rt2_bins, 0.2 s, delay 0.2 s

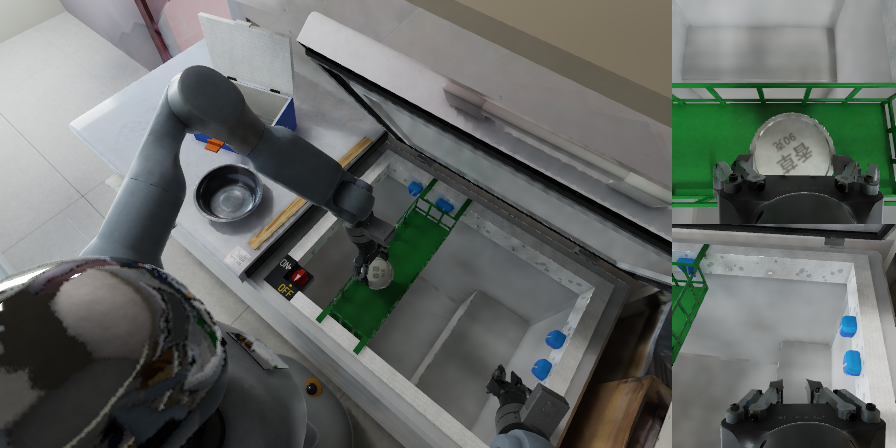R 423 -356 57, 61 9 -78, 14 -99 0, 24. L 456 7 -55, 0 -34 -94, -100 -1 0, 80. Camera 117 -136 883, 36 31 -88, 65 -76 0

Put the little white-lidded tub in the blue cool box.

0 128 128 128 128 128 128 195 127 129 156 128 129 128 75
